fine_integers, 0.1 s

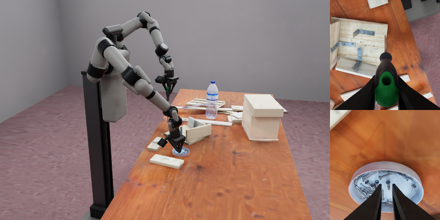R 434 -110 21, 17 13 -98, -79 61 -6, 13. L 294 117 283, 0 0 -100, -95 30 0, 24. Camera 923 -1647 847, -33 88 -34, 94 35 0
43373,-11024,2138,-13066,26257,594,1309,29378,11743,28298,18512,-25342,-9,2444

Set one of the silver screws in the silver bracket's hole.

43179,-10860,1947,-13245,26233,650,1244,29378,11743,28298,18543,-25328,-1,1328
